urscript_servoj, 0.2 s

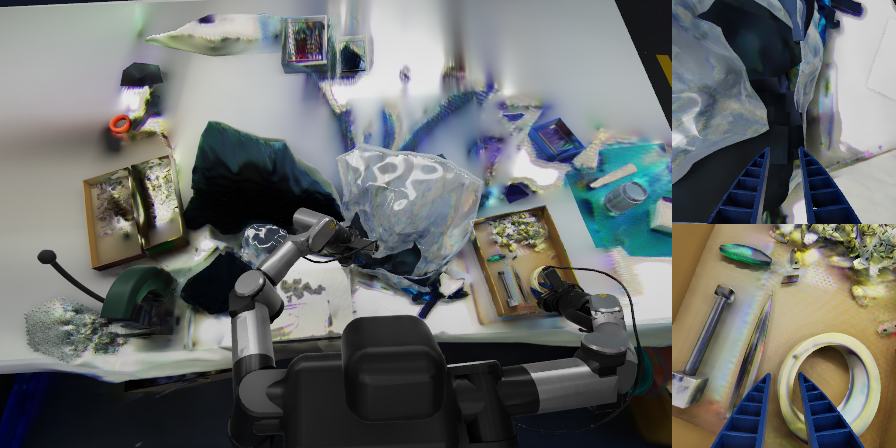R joints -12 -87 59 -56 8 -36 -19, 285 -619 45, 49 11 -87, 44 -89 14, 27. L joints -66 24 -53 -54 -90 -70 -15, 412 -40 80, -16 -52 -84, -96 27 1, 29. Camera 57 50 1328, 36 -1 -93, -5 -100 -1
servoj([-0.2007, -1.5252, 1.0254, -0.9722, 0.1373, -0.6265, -0.3355]) # right
rq_move(188) # right
servoj([-1.1495, 0.4202, -0.9297, -0.9476, -1.5662, -1.2232, -0.2646]) # left
rq_move(184) # left

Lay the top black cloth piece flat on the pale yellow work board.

servoj([-0.1851, -1.5468, 1.0193, -0.9966, 0.1223, -0.6225, -0.3413]) # right
rq_move(187) # right
servoj([-1.1480, 0.4098, -0.9341, -0.9223, -1.5648, -1.2132, -0.2464]) # left
